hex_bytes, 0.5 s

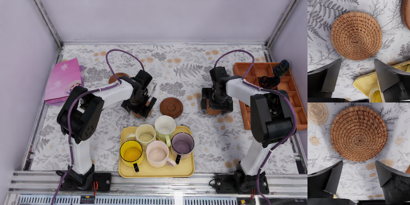R 256 931 501, 2 97 24, 100 -1 -6, 79. L -93 932 493, 11 97 20, 87 0 -49, 78. Camera 954, -2 86 51, 100 2 0

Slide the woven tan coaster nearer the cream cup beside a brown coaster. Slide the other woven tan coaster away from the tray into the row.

80380080B8008008001A17FD7FF8077F47F881018F
